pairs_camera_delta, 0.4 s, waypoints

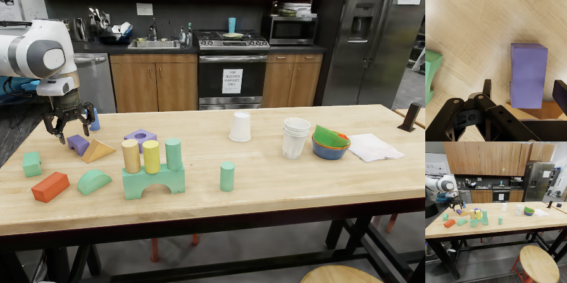R -431 -11 872, -4 87 48, 67 -34 66, 71. Camera 487, 3 -87 -50

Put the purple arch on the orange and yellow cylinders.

position x=+0 y=+13 z=+18 rotation rx=+0.9 ry=+0.2 rz=-0.3 grip=+1
